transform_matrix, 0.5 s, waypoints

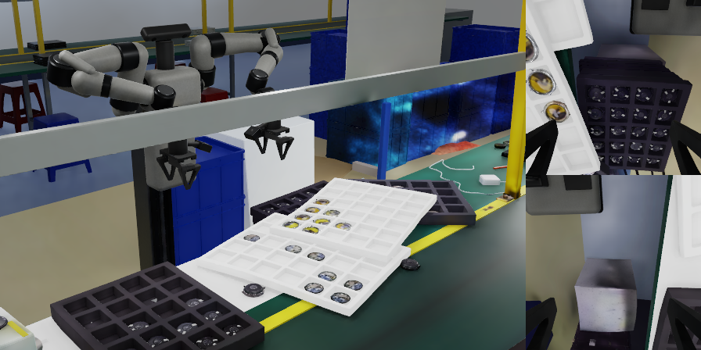R 341 -185 210, -3 0 -100, 100 -3 -3, 89. L 350 189 215, 1 3 -100, -100 -1 -1, 89. Base. Camera 1716 -1135 833, -69 64 -34, 68 73 0
right matrix: 0.032 0.999 -0.027 0.341 0.999 -0.032 -0.003 -0.185 -0.004 -0.027 -1.000 0.210; gripper: 0.089
left matrix: 0.013 -1.000 0.006 0.350 -1.000 -0.012 0.025 0.189 -0.025 -0.007 -1.000 0.215; gripper: 0.089
base: 0.000 0.000 0.000

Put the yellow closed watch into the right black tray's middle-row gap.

right matrix: 0.033 0.999 -0.027 0.341 0.999 -0.033 -0.003 -0.186 -0.004 -0.027 -1.000 0.210
left matrix: 0.013 -1.000 0.006 0.350 -1.000 -0.012 0.025 0.189 -0.025 -0.006 -1.000 0.215
base: 0.025 -0.002 0.000
